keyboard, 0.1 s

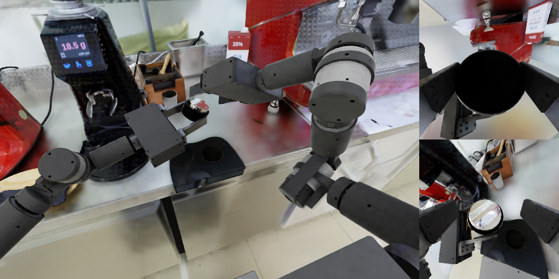R -3 269 440, -63 54 55, 77 49 41, 86. L -43 320 435, 82 -9 56, -57 -14 81, 70. Base. Head -20 44. Camera 468, 0 69 72, 100 0 0

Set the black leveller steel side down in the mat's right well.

R> d1 r1 L> a1 f1 x13
